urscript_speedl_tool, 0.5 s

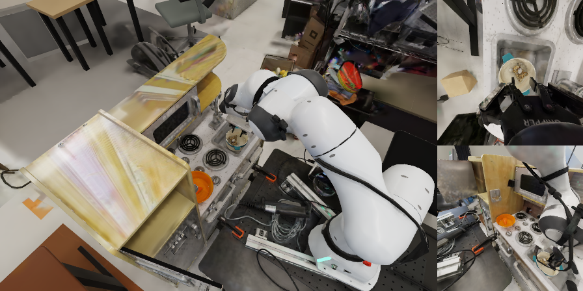R 100 993 772, -18 98 -2, -86 -15 48, 45. Camera 1027, 0 82 57, 100 0 0

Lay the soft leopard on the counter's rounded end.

speedl(in_tool([0.003, -0.011, 0.057, -0.06, 0.07, -0.83]), a=5)
rq_move(124)
